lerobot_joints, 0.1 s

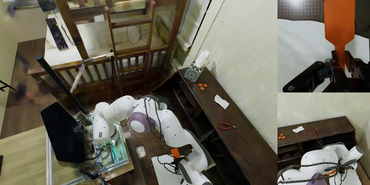R joints -14 40 -40 -105 45 113 20, 416 -392 81, 5 36 -93, 99 -11 1, 20. Camera 116 -336 1182, 18 49 -85, 94 -35 0
{"j1.pos": -13.6, "j2.pos": 39.6, "j3.pos": -40.2, "j4.pos": -104.9, "j5.pos": 45.1, "j6.pos": 113.5, "j7.pos": 19.9, "grip.pos": 22}

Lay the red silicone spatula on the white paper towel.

{"j1.pos": -17.2, "j2.pos": 46.7, "j3.pos": -38.0, "j4.pos": -98.9, "j5.pos": 46.7, "j6.pos": 113.9, "j7.pos": 18.2, "grip.pos": 1}
